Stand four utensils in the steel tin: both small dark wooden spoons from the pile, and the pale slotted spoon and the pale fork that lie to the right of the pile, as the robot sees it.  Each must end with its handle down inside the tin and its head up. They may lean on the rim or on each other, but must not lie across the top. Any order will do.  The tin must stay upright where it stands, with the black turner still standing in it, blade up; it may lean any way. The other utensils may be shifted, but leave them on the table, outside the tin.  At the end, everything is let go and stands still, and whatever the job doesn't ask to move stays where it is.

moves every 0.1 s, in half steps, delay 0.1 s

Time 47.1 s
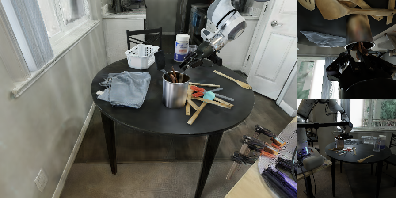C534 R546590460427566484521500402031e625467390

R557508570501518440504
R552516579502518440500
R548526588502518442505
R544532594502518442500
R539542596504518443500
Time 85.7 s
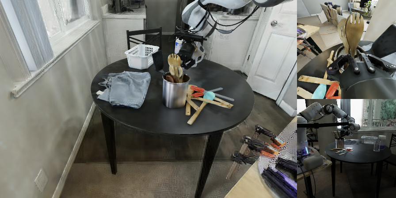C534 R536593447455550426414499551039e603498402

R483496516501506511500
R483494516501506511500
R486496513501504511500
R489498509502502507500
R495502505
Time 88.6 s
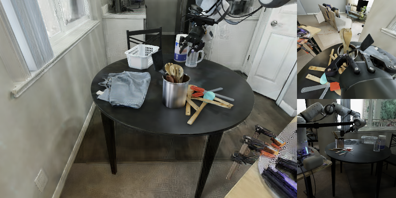C534 R547574464449549429416491554041e613499407

R508498494
R505500497
hold
hold
hold
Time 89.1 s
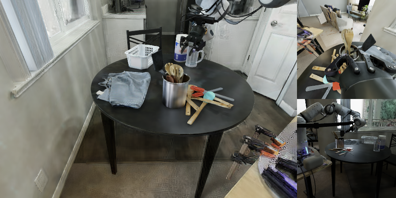C534 R548574463452549428415495553041e613499407

hold
hold
hold
hold
hold
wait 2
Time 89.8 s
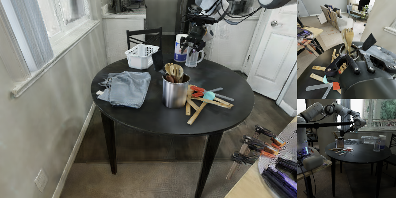C534 R548574463452549427415495553041e612499407

hold
hold
hold
hold
hold
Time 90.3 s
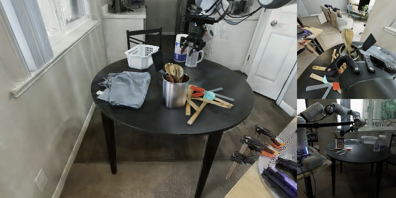C534 R548574463452549428415495553041e612499407

hold
hold
hold
hold
hold
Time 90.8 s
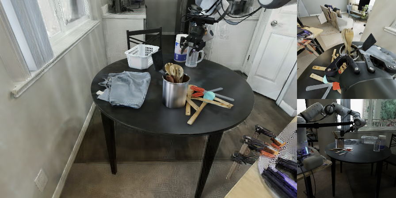C534 R548574463452549428415495553041e612499407

done
